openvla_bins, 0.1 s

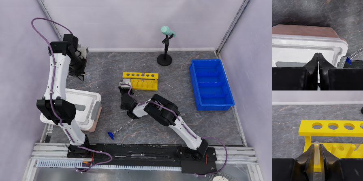R -55 -57 1052, 3 -90 44, 100 1 -4, 10. L -286 -67 881, 6 27 96, 99 7 -8, 0. Camera 967, -4 -50 -87

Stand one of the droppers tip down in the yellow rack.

128 128 128 128 128 128 17 128 128 128 128 128 128 0
